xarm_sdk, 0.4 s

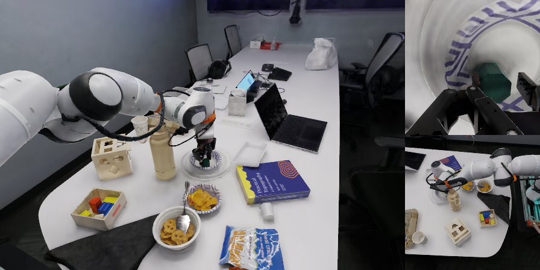R 758 -56 39, 0 0 -100, 97 -26 0, 50. Camera 36 -407 677, 76 38 -53, 42 -91 -4
arm.set_servo_cartesian([758.2, -56.2, 39.1, 179.9, -0.1, 74.9])
arm.set_gripper_position(485)

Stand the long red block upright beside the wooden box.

arm.set_servo_cartesian([740.0, -57.9, 108.3, 179.9, 0.0, 75.3])
arm.set_gripper_position(484)
